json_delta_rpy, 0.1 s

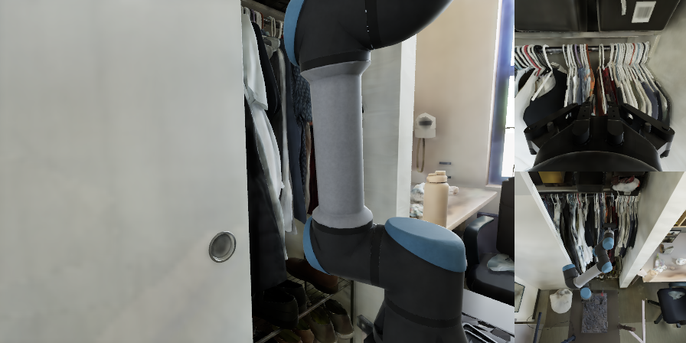R 450 -246 862, 94 -9 -33, -10 -100 0, 22. Camera -166 480 403, 80 -59 -11, -60 -80 -3

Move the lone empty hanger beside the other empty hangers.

{"arm": {"position": {"x": 4.6, "y": -0.9, "z": 0.8}, "rotation": {"roll": 0.0, "pitch": 0.0, "yaw": 0.4}}}
